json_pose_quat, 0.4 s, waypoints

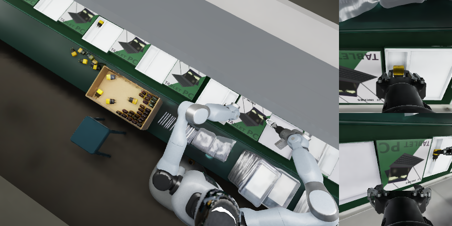R 660 -237 138, 43 33 -84, 3 93 38, 103. L 603 55 46, 32 0 -95, 2 100 1, 38. Camera 137 264 1368, 17 10 -98, 53 -85 0
{"right": {"position": [0.660, -0.237, 0.138], "rotation": [0.216, 0.056, 0.957, 0.185], "gripper": 0.103}, "left": {"position": [0.603, 0.055, 0.046], "rotation": [0.160, 0.013, 0.987, 0.003], "gripper": 0.038}}

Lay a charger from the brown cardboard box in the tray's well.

{"right": {"position": [0.660, -0.236, 0.138], "rotation": [0.217, 0.056, 0.957, 0.185]}, "left": {"position": [0.603, 0.055, 0.021], "rotation": [0.158, 0.009, 0.987, -0.001], "gripper": 0.050}}
